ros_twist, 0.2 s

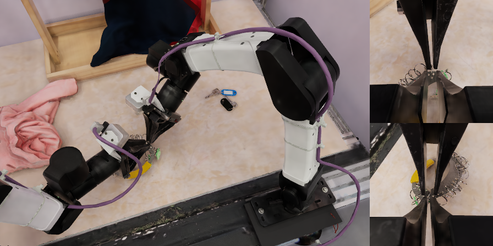R 234 -13 97, -43 74 -52, 86 50 1, 6. L 222 9 93, 45 -89 -11, -89 -45 -2, 13. Camera -118 3 724, 50 -15 -85, -30 -95 -1

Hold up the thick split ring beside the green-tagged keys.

right_twist: {linear: {x: 0.000, y: 0.000, z: 0.000}, angular: {x: 0.00, y: 0.00, z: 0.00}}
right_gripper: {position: 0.000}
left_twist: {linear: {x: 0.000, y: 0.000, z: 0.000}, angular: {x: 0.00, y: 0.00, z: 0.00}}
left_gripper: {position: 0.000}
